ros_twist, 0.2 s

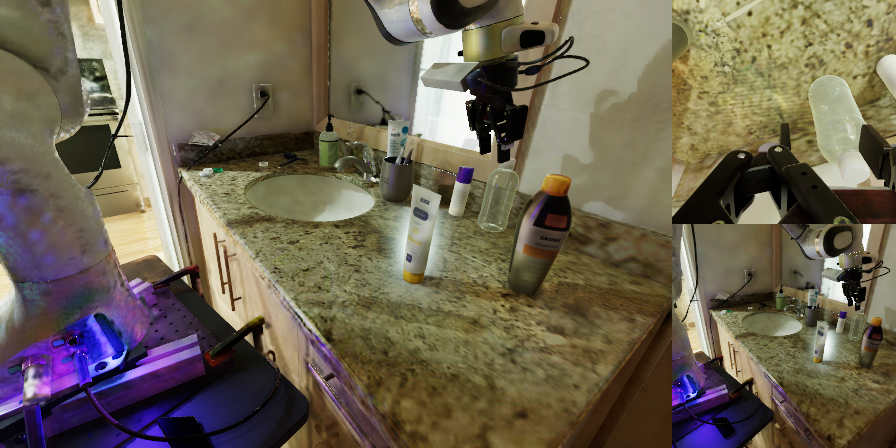R 625 -318 184, 23 -16 -96, 60 80 1, 55. Camera -17 -506 327, 66 61 -45, 68 -73 2

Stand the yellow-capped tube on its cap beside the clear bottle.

twist: {linear: {x: -0.185, y: 0.025, z: 0.007}, angular: {x: -0.04, y: -0.01, z: -1.07}}
gripper: {position: 0.055}
